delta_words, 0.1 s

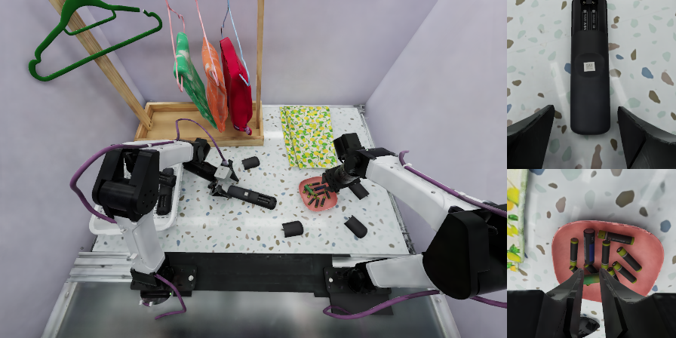R 279 637 276, 16 96 21, 32 15 -93, 16. L -77 671 277, 85 44 -28, -32 2 -95, 71. Camera 703, 0 88 47, 100 0 0

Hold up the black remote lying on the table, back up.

R right 0 close 1 L left 2 down 11 near 3 tipnear 2 tipleft 1 open 1
